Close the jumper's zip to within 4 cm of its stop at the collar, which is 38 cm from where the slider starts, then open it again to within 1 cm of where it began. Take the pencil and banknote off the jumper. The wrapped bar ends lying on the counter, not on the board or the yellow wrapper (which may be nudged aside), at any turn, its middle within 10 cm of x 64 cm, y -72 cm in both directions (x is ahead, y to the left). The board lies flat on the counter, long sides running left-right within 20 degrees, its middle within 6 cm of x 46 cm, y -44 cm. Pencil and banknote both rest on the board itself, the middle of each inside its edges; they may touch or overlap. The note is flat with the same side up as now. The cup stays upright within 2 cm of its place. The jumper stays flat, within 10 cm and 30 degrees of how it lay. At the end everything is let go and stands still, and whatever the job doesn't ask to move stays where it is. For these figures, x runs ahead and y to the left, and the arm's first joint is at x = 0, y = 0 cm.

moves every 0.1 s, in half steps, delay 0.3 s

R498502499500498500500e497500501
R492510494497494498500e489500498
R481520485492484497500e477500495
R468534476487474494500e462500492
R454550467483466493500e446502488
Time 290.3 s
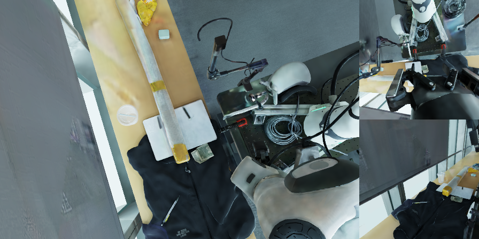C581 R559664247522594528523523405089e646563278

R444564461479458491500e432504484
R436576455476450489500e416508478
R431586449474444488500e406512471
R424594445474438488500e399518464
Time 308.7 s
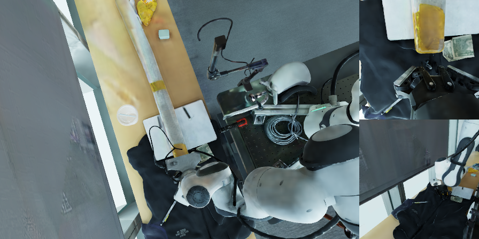C581 R509763235494598517596501529046e583609240

R506488494498498499525
R506488499498500499517
R503490502500500500509
R503494502
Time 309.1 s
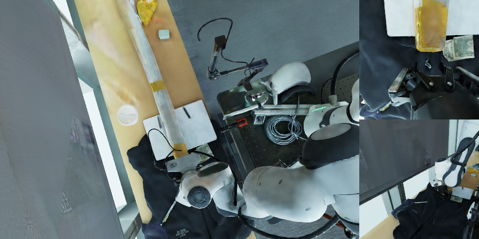C581 R509763233494598517594500533080e583609241

hold
hold
hold
hold
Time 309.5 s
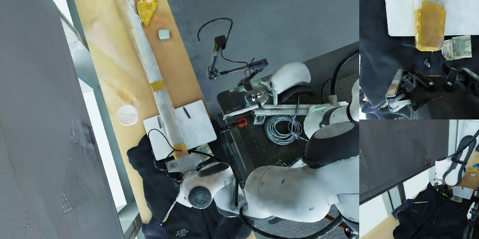C581 R510761233494599516594500534089e584608241

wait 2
R492490509514500504500
R487476516526500508500
R481466526537502513500
R481464526543504514500
R476470537547504517500
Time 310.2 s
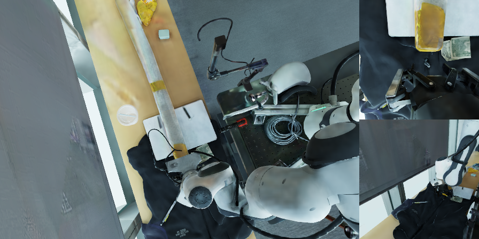C581 R509760235493598519594500535089e586607239

R470482549546506518500
R463496559539506517500
R461506558533504515500
R460508550527504513500
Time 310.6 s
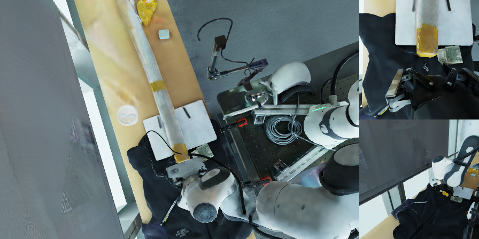C581 R508754239487592538594499535089e592608230

R463506533519504510500
R466504523518504509500
R468500515515504510500
R470500513515502510500
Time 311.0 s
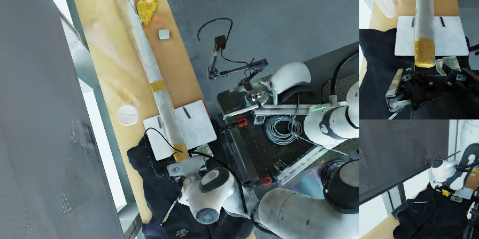C581 R506755247484586548594498535089e595612225

R470500513513502509500
R471500512513502509500
R470500513513504509500
R471498512513504509500
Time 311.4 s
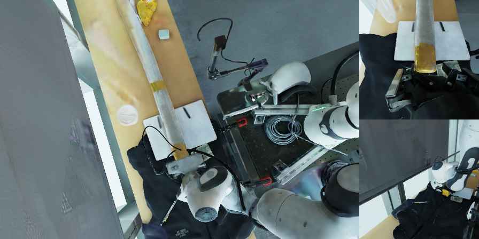C581 R505755251482583553594498535089e595615223

R473498504512504508500
R477498499509502508500
R477496495507502507500
R477496495507502507500
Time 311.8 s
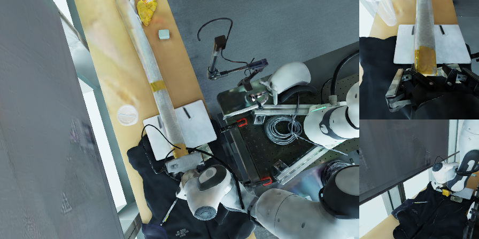C581 R504756254482581555594498534089e595617223

R477496495507502507500
R477496495507504507500
R482498495506502506500
R489500495
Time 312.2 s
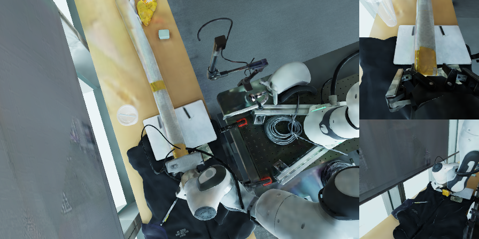C581 R503756254481581556594498534089e595617222

R494502498
hold
hold
hold
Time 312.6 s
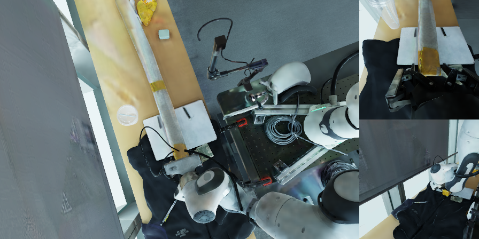C581 R501756253479579558594500534089e596619221

hold
hold
hold
hold
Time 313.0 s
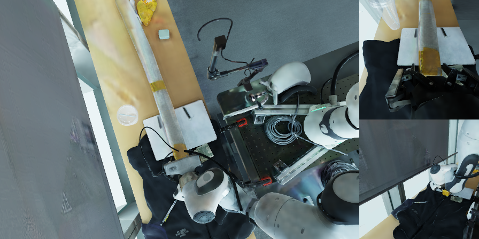C581 R500756253479578558594500534089e596620220

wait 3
R503498499498500499460
R503498499498500499460
R503498499498500499460
R503498499498500499460
R503498499498500499460
R503500499498500499460
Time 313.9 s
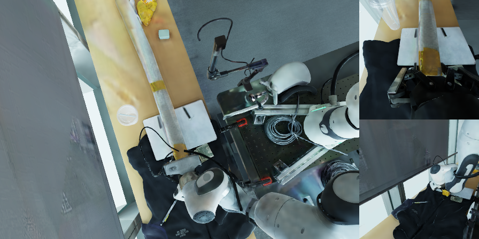C581 R501756254479578558594500534068e596620220

R503500499498500499460
R503500499498500499460
hold
hold
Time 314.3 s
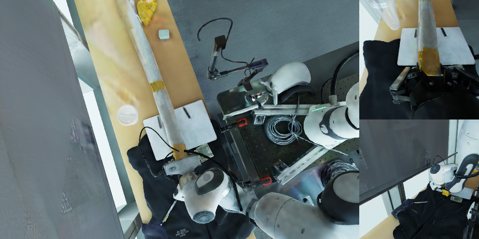C581 R500755253479578558594500534063e596620220

hold
hold
hold
hold
hold
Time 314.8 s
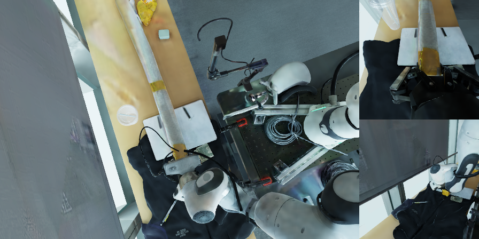C581 R500755253479579558594500533063e595620221

hold
R491480499
R481462499500496500490
R455462511500492500490
R432464522502486501490
R424472550503486499490
R419482571504486501490
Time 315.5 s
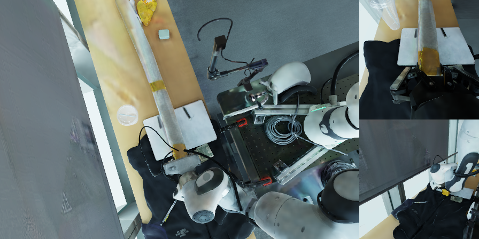C581 R500754253480580557594500533062e594619222

R424488572504486501490
R428492577506488502490
R429496578506488502490
R435498570505490503490
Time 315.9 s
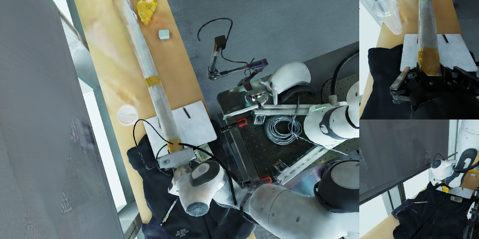C581 R495752260480580556594500534062e591617226

R431500575507490504490
R430502581507490504490
R431504575508490503490
R429504582508492503490
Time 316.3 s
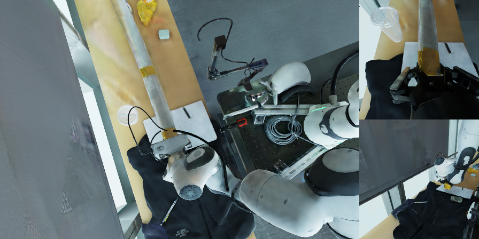C581 R489751273480581555593499536063e586617232

R426504586508492503490
R431506579507492504490
R431508582507492504490
R430508583507492504490
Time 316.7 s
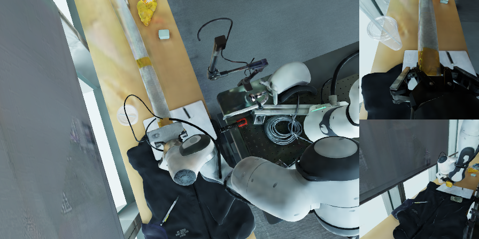C581 R485751283480581555593499536063e582618236

R433510576507492504490
R431510579508492503490
R429512582508492503490
R434512571507492504490
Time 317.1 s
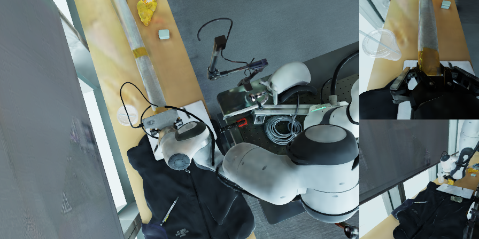C581 R480751296479581555593500536062e576621243

R436520568507492504490
R440524561505492503490
R442526551506490502490
R446530541506490502490
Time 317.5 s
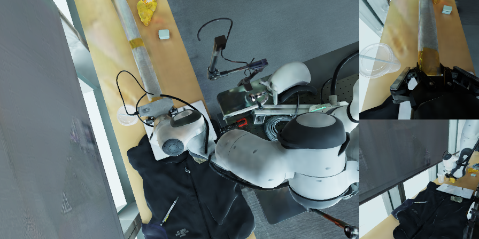C581 R475751306479581555593500536062e573623249

R449530533508490503490
R453530524507492504490
R456530519507492504490
R460524514505492503490
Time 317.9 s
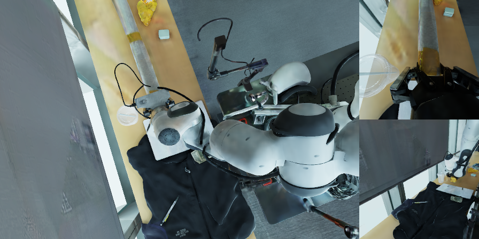C581 R472754314480581555593499536062e570626254

R460524510505492503490
R462526506505492503490
R465528506505490503490
R466530504505490503490
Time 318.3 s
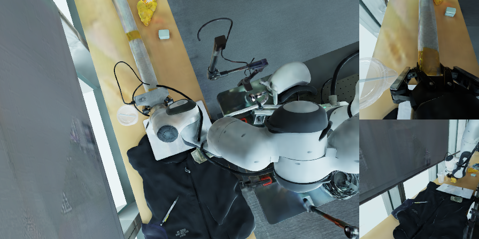C581 R471756317479581555593499536062e568630256

R465526503505492503490
R466520501505492503490
R464514500505492503490
R464512500505492503490
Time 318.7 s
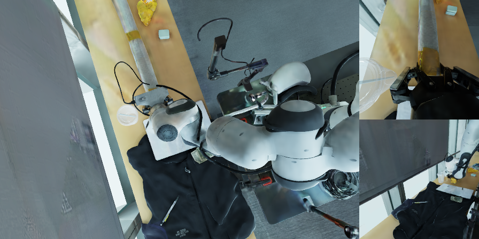C581 R471758317480581555593499536063e568631257

R465510498505492503490
R465512498505492503490
R468510498505492503490
R469506496505492503490
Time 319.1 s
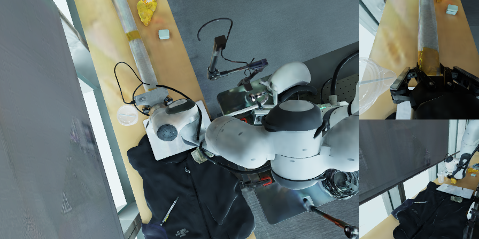C581 R471759318480581555593499536063e567633258

R473498494505494503490
R480494494503494502490
R489494495
R498494496
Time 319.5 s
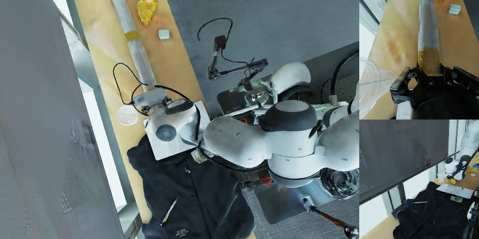C581 R468761318478580556593499537063e567635258

R502494497
R504496498
R504496498
R506498499
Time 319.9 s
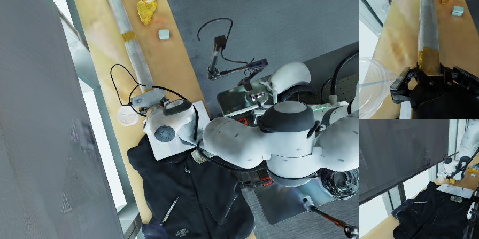C581 R466761318476579557592500539063e567637258

R507500500
R507500500
R507500500
R507500500
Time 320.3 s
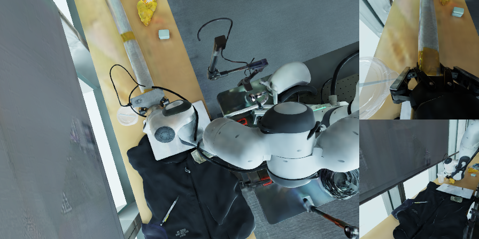C581 R466761318476579557592499539063e567637257

R506500499
R504498498
R502498497
R502498497
R502498497
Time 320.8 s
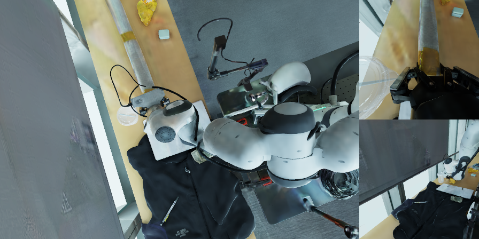C581 R466761318476579557592499540063e567637257

R502498497
R502498497
R502498497
R502498497
R502498497
R504498498499502502514
R503498499500502500512
R503500499500502500512
R505502503500504500506
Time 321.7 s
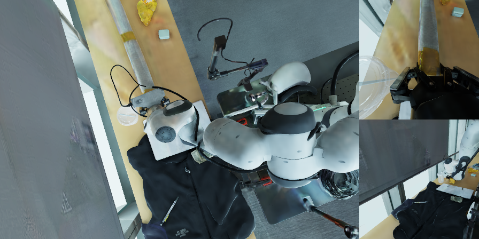C581 R466761318476579557592499540063e567636257

R512508508
R516514513500506500500
R514514512500506500500
R507510507
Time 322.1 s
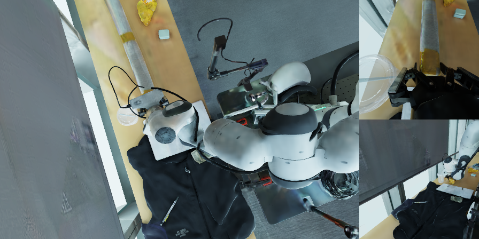C581 R465759316474579556591500542075e567635257

R502506504
R501506503
R501506503
R512476482
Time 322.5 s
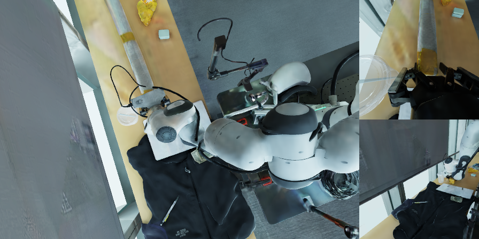C581 R466760317475579556591500540075e567635257

R524448461
R530434436499512504500
R535426415498522511500
R533438421496522509500
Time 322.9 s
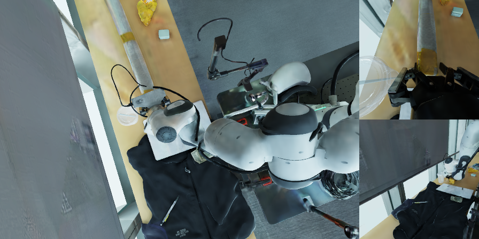C581 R467759316476579557592500539075e568634255

R532454423497530512500
R529470428496536517500
R524480432496542521500
R519486428495544523500
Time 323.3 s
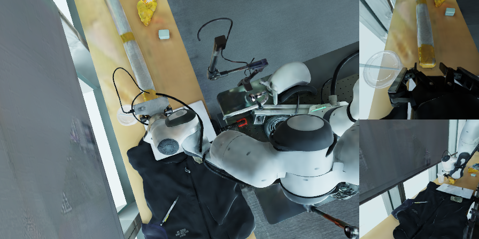C581 R470751305476578558595507530075e572629247

R514488428496544524500
R509490429496546524500
R503492430498546525500
R497494428498544525500
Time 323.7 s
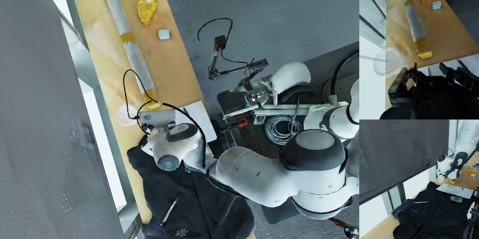C581 R474750294481578560598518507075e577628239

R491496430500544526500
R490498428500544526500
R488498427500544526500
R488498425500544526500
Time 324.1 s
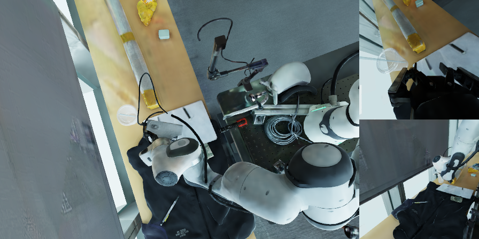C581 R477749284486578561595528486075e580628233

R488498425500544526500
R488498425501544527500
R489498423501542527500
R489500423500542526500
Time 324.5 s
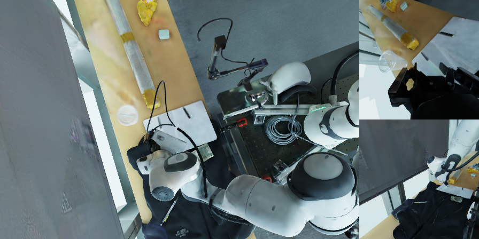C581 R478749274491578562585539463075e583631229

R490500421500542526500
R490500424500544526500
R490498428501542524500
R488500435500536522500
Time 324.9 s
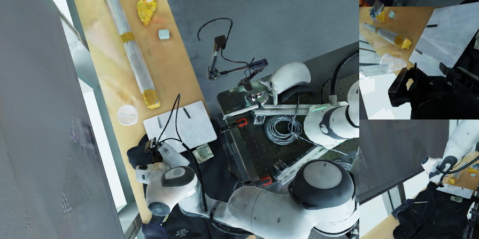C581 R479749262496579561565549442075e585635226

R487500443501530520500
R488500461501518513500
R488500468502516511500
R490500472503514509500
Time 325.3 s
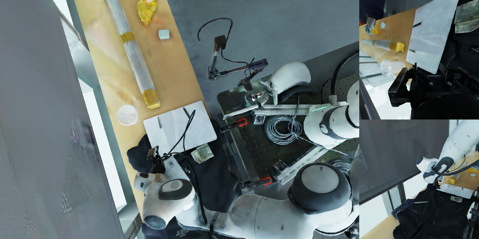C581 R480748252500580560546554429075e586638225

R491498470502512508500
R491498470503512507500
R491498470503512507500
R491498470503510507500
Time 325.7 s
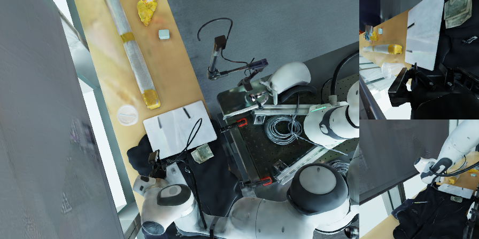C581 R480749249501580560538555426075e586640225

R490500472503510507500
R490500479502506504500
R488500485
R488500489
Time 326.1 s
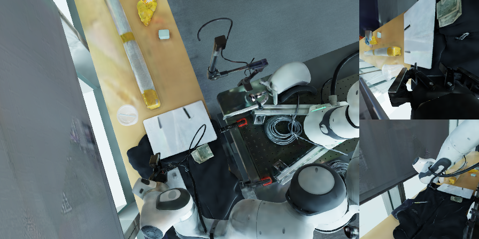C581 R480749246502580559531556423075e585641225

R488498492
R488498492
R490498493
R489500491
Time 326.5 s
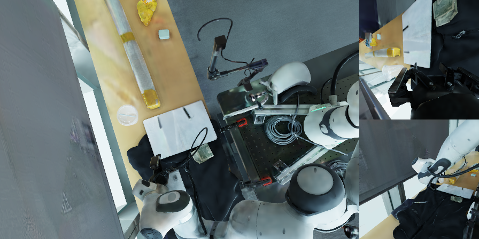C581 R481749245502580560529557423075e585642225

R490502493
R493502496
R496500499
hold
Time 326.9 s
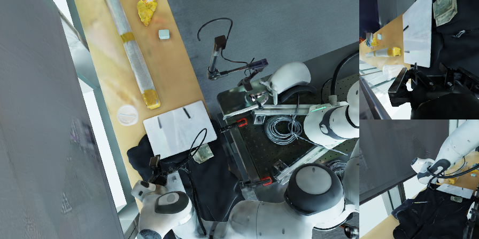C581 R480748244502580560529557423075e585643225

hold
hold
hold
hold
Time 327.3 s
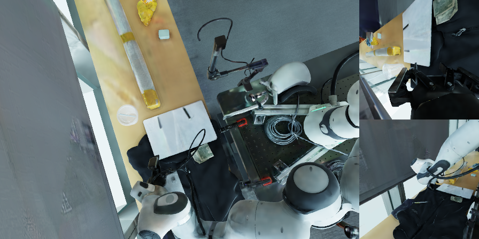C581 R479749244502580560529557423075e584644226

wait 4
R498520506500500500460
R495538511500502500460
R494540513500502500460
R491548513499500502464
R489548509499500502473
